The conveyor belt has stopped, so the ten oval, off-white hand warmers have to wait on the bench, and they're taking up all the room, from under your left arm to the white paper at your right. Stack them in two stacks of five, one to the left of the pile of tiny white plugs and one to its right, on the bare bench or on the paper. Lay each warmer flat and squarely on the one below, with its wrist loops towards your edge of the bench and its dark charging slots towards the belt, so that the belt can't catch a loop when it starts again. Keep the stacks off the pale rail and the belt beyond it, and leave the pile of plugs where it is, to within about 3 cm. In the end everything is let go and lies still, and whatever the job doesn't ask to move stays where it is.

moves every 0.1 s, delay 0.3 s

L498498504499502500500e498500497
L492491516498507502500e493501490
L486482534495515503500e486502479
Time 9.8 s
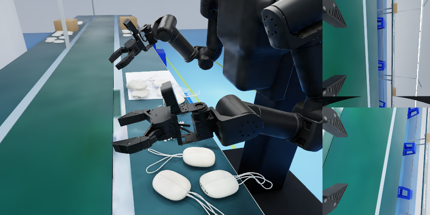C529 R437588512426558464455498589108e558582531 L463591373403526497497500600108e609583384

L483476549491522504500e478501469
L485475559488527504500e471498460
L492479565485531503500e466494454
L502488563481534500500e462487449
L512499554477535498500e460479445
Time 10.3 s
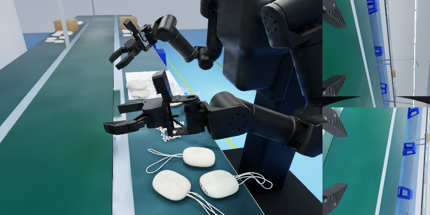C529 R437588512426558464455498589108e558582531 L458584389404522519522510597108e603583375

L521510537474534495500e461470444
L529523516471531491500e464461445
L533530490469526489500e469453448
L535533465468522486500e476447453
L536530442467517483500e483443458
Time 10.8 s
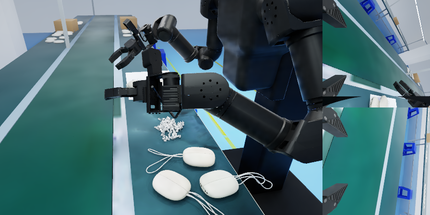C529 R437588512426558464455498589108e558582531 L464583415433544560574538556108e585572348

L536521424468511482500e491441465
L537511415471505482500e500442471
L537502412474500483500e507445478
L536493416477497484500e511451484
L534488427481495486500e513458489
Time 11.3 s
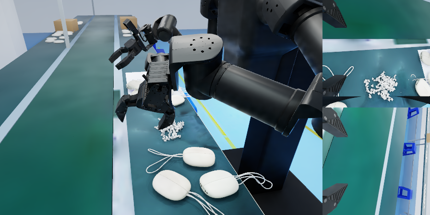C529 R437588512426558464455498589108e558582531 L485598390473589538596527506108e576545326

L530486441486494489500e513467493
L524488457490495492500e512477496
L514492474494497495500e507487498
L505497490498499498500e502495499
L500499498
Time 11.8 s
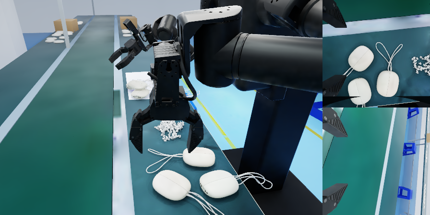C529 R437588512426558464455498589108e558582531 L503593353497600504600503506108e581523319

hold
hold
hold
R498498498501499501500e499500501
R494492490502495503500e494498505
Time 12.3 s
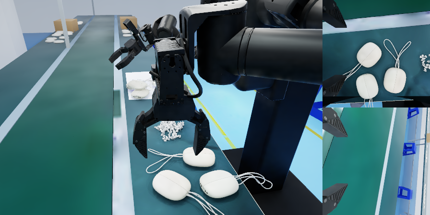C529 R437588512426558464455498589108e558582531 L505592348499600500600501508108e583520319

R488484480504490505500e488496511
R483477470506484508500e481493516
R482473461509480510500e477489520
R486474456512477511500e474486524
R490475451514473511500e471481527
R496482452516471510500e469476530
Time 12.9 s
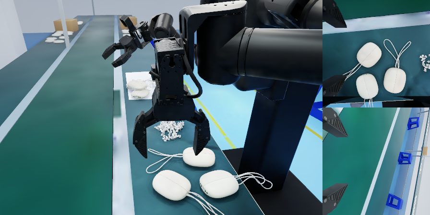C529 R432581502428554455441487580108e552579536 L505592348500600500600500508108e583520319

R503490457519470509500e469471531
R510500466521470508500e471467532
R514510478523470506500e474463532
R518520494525471504500e477459532
R519526511526473502500e481455531
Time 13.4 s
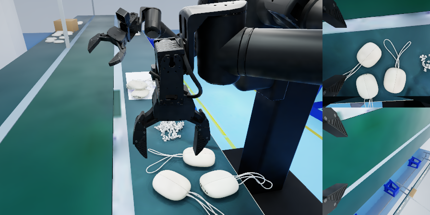C529 R430572478447557438416458533108e539568550 L505592348500600500600500508108e583520319

R520530529527476500500e486453529
R519530546527479498500e491453527
R519528560526482496500e496453524
R519523570525485495500e501454522
R519517576524488494500e504457519
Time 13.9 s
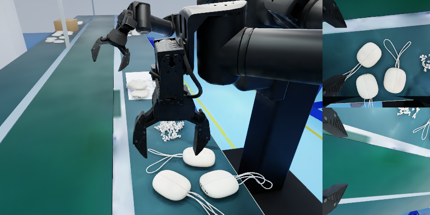C529 R441583481474582450417454468108e529546565 L505592348500600500600500508108e583520319

R518510577521491494500e507461516
R517504573518493494500e509466513
R517501566516495494500e510471510
R515498554512497495500e509477508
R512497540508498496500e508483506
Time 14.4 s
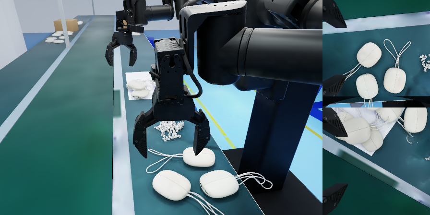C529 R452593517493598484426484434108e530525576 L505592348500600500600500508108e583520319

R507498524505499498500e505490503
R502499510e502496501
R500499503
hold
hold
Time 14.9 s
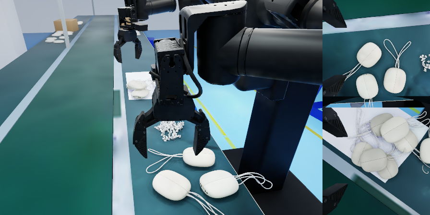C529 R458592537500600500429500429108e534516579 L505592348500600500600500508108e583520319

hold
R505500500500499500500 L503500504500496500500
R509500499500497500500 L505500508501492500500
R518501498500495499500 L509500515503487501500
R523501498500494499500 L512501517504484501500
R525501499500493499500 L512499518504484501500
R525502499500493499500 L511499518505483502500
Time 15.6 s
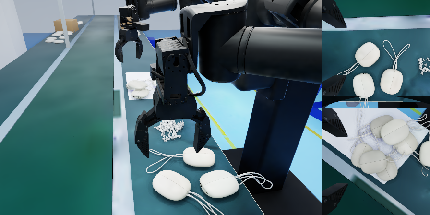C529 R461592538500600500431500427108e535513580 L506592351499600502598501517108e583520319

R525502498500493499500 L511498517505483503500
R526502498500493498500 L511497515503483503500
R525502498500493498500 L510497516502483503500
R525502498500493499500 L509497516502484503500
R525502499500493499500 L508496516502483503500
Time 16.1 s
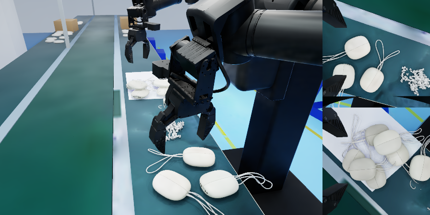C529 R473592536500600499442500419108e542503582 L513593361494599511586500551108e585515319

R525503499500493499500 L508496515501482503500
R524504499500493499500 L509497516500480502500
R525504499500493499500 L511497518499479500500
R524505498500494499500 L513498519499477498500
R524507498500494498500 L515499521498476497500
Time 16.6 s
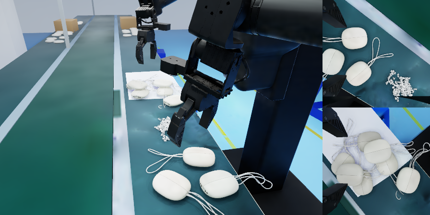C529 R484593535501600499452499412108e546496582 L518593370487598512570500572108e585514319

R523509498500493499500 L517501520497475495500
R521512498500494499500 L519503520497475493500
R520515498500495498500 L521508520498478492500
R518518498499495499500 L519512519499483492500
R514518499499497499500 L514522516499487494500
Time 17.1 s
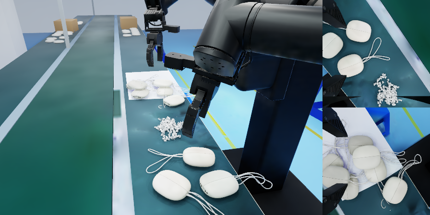C529 R496597534502600499463500407108e550491581 L523592379487599503535502594108e583518319

R512516500500498499500 L512531514500491495500
R508514498 L512530511500493495500
R507512498500499499500 L508526507500495496500
R505510498 L506522504500498497500
R504508498 L504518501
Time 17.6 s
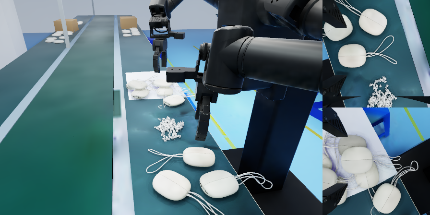C529 R501604534503600499468500405108e550492582 L528602386495600500513501599108e582524319

R503506499499499499500 L503514501
R503505499 L502511501500499498500
R502504500 L502509501
R502504499 L502508500
R501504499 L502508500
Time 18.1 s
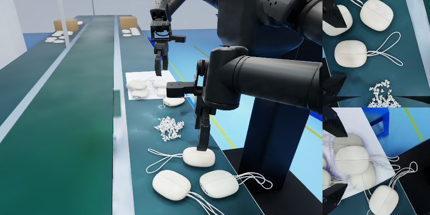C529 R503608533504600498470499405108e549493582 L530611388498600499510501599108e581530320

R502504499 L502508501
R502504500 L502508501500499499500
R502503500 L502505501
R501502499 L501502500
Le498496499
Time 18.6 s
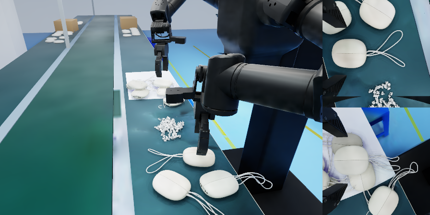C529 R503610533504600498470499405108e548494582 L530615388499600499509501600108e580532321

Le498495499
hold
hold
hold
hold
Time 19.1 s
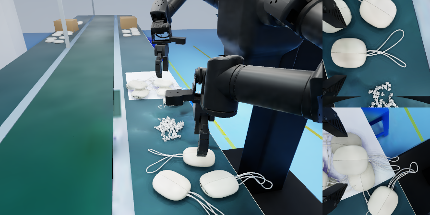C529 R503610533504600498470499405108e548494582 L530616388500600500509500600108e579532321

hold
hold
hold
R501509500500498501500 L501510503500501500500
R501517500499497502500 L502520504500502500500
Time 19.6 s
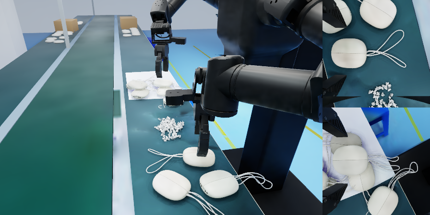C529 R503610533504600498470499405108e548495582 L530616388500600499509501600108e579532321

R502521499499498500493 L504524504501501499493
R501522500500499499493 L503523501501500499493
R501517499500500500494 L502518500500500499494
R502512499 L502513500
R501506499499500500472 L501507501500500499472
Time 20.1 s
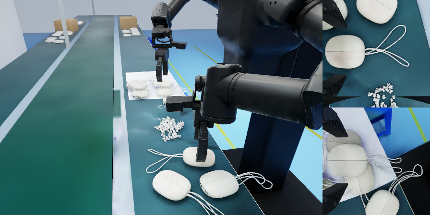C529 R503617533503600498473498404106e547498582 L530623389499600500511500599106e579535322

R501503499499500499473 L501504501500500499473
R500501500500500499478 L501502500500500500478
R500500499500500500486 L501501500500500500487
R500495497500500500486 L499497501500504499486
R499491495500499500486 L498492501500508499486
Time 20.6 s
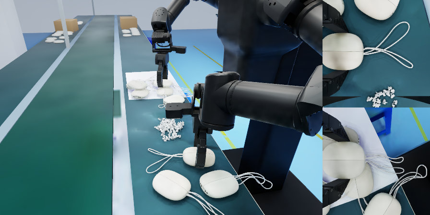C529 R503621533503600497473498404088e545501582 L530627389499600499511501599088e578537323

R498489493 L494491501500508501490
R496490494 L492494500500507501490
R497492494500499501490 L494495501500506501490
R496492495 L494495500500505501490
R497492495500499500490 L495495500500506501490
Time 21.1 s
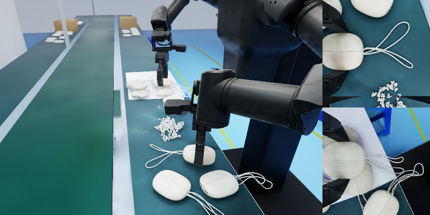C529 R504619531504600498474499404088e545501582 L530625389500600500521500598088e576538323

R496492495 L494496500500506501490
R497494495499499501490 L495497500500503500490
R498496496 L496498500e495496499
R499498499 L497499500e497495499
L498499499
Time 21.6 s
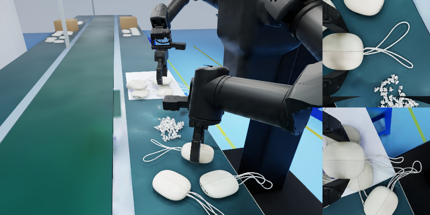C529 R503616529503600498475499403088e545501582 L529623390500600500531500595088e574539324

hold
hold
R497494491500498500490 L496498501500508501490
R495490483501496500490 L493497502500516501490
R492491475499495501490 L489498503500519500490
R492493474499495501490 L489499502500519500490
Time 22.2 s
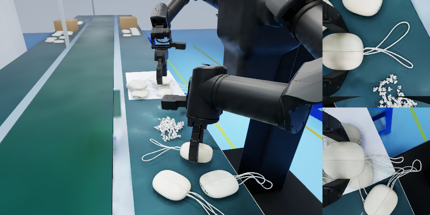C529 R502615529503600498476499403088e545501582 L528623390500600500533500594088e571539324

R492495475500496501490 L490499502500518500490
R492497473499496501490 L490500502500518500490
R492498473499495500490 L490500503500518500490e477497507
R492498473499495500490 L489499503500518501490e478495506
R491499473499496501490 L489498501500519501490
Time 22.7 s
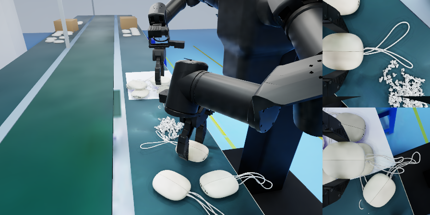C529 R499612518502600499483500401088e540509581 L524622391500600500563500578088e562542328

R492499474499496501490 L491499503500519500490
R492499474499496501490 L490497502499520501490
R491499474499496501490 L492497503500520501490
R491499474499495500490 L494497503500520500490
R491499474500495500490 L495498504500520500490
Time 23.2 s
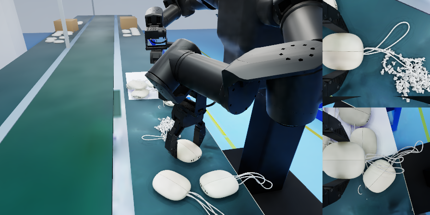C529 R496611506502600500492500400088e533522577 L519623392500600500585500553088e551538330

R492500474500496501490 L495499504500520500490e485468501
R493500473499496501490 L496500502499520500490e484466502
R493500475499496500490 L494499498498519500490
R492500475499495500490 L495500499499519499490
R492500475500495501490 L494500500499519500490
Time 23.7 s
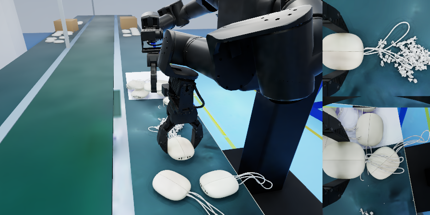C529 R492611494501600500500500400088e525534570 L514622394499600502598501520088e545526331

R492500474500495501490e479505481 L493500499499518500490
R493501474500495500490e479500481 L492500499499518500490
R491500476500496501490 L492501497498518500490
R493503476500496500490 L493501498499519500490
R494507477500496500490 L491500498499519500490
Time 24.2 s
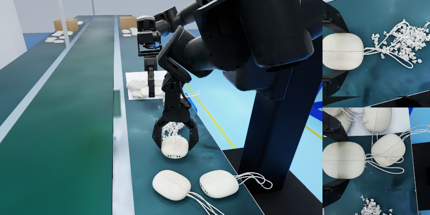C529 R489612481501600500508500400088e517541560 L511622396499600502599501485088e539514333

R494513480500496500490e485500482 L491500498499518500490
R495517483500497500490e486497485 L490500499499518500490
R495519490501498501490 L491501498499518500490
R498521492 L491500498499517500490e496497504
R500514495500499500490 L494500497499510500490e498500502
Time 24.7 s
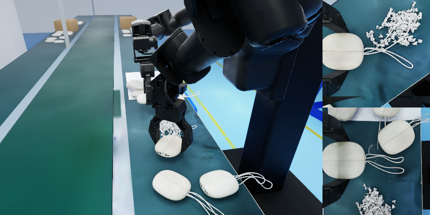C529 R485617470500600500515500401088e510544551 L507622397500600501585501448088e536507336

R502506498 L494501500499510500490
Re496493500 L492500501499516500490
Re495491501 L490500499499518500490
L489500498499518501490
L490500499499518500490
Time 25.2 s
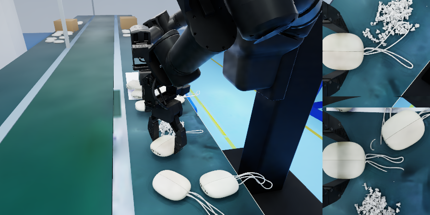C529 R484622467500600500517500401088e508545547 L504622398500600501571501429088e533506338

L490500499499518500490
L489499498499517501490e494501506
L490499499500516500490e495502505
Re496492501 L493500501500511500490
Re496492501 L492500501500511501490
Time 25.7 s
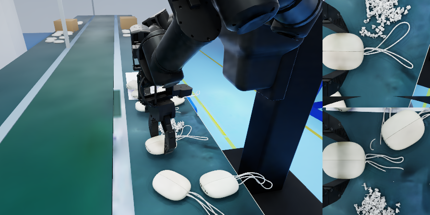C529 R484622468499600500517500401088e507543548 L500622399500600500542500409088e528503343

R499499501 L493500501500514500490
L492500500499511500490
L495499499499504501490
L498499499
hold
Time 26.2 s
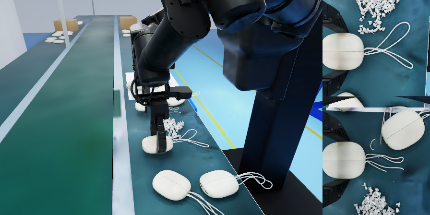C529 R484622467499600500517500401088e506541548 L497622400501600501519501402088e526503346

L498499499
L498499499
hold
hold
hold
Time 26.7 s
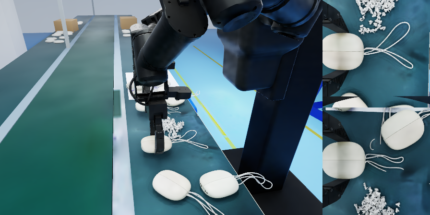C529 R484622467499600500517500401088e506541548 L496622400500600500517500402088e525503347

hold
R499504500 L500504499501500500490
R498508500499499500490 L500507500
R498511500 L501510500
R500512501 L501511500501500500490
R502509500 L501509500
R502507500 L502506500
R501505499500500500520 L501504500500500500520
R501503500500500500520 L501503500500500500520
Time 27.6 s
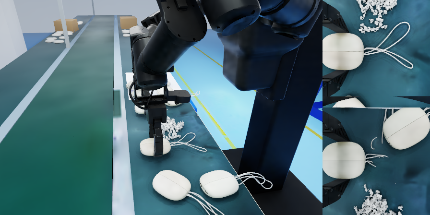C529 R483626468499600499518499402088e506542547 L495625400499600502517502401088e524505347

R501502500500500500517 L501502500500500500517
R501502500500500500508 L501502500500500500509
R500492505500501500500 L506493497
R499482509500503499500 L510485494500499499500
R493470520500507499500 L517476485500497500500
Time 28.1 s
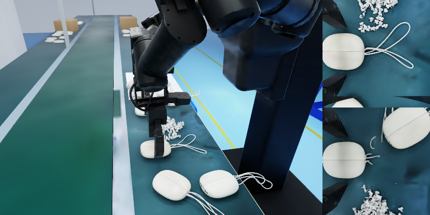C529 R484627467499600499517499402108e506541549 L495626399499600502518502402108e526505346

R490463529500511500500 L525471479500497500500
R488471534500512500500 L527479478500497500500
R490482534500511499500 L525488480500498500500e533501473
R491488532500511499500 L525493481500497499500e532506476
R490492532499512499500 L525496482501497499500
